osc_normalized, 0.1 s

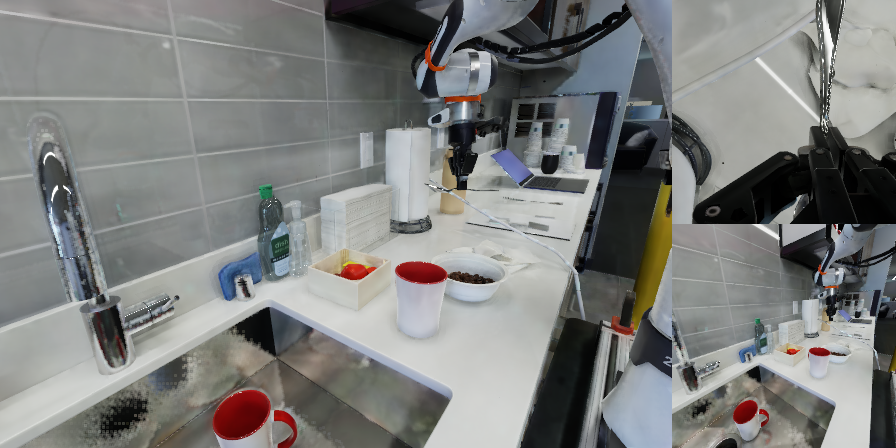R 440 -439 174, -15 17 -97, -71 67 22, 7. Camera 100 446 372, 64 -70 -32, -74 -67 -4

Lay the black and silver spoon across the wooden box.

[0.012, 0.087, -0.008, 0.003, 0.001, 0.052, 1.00]
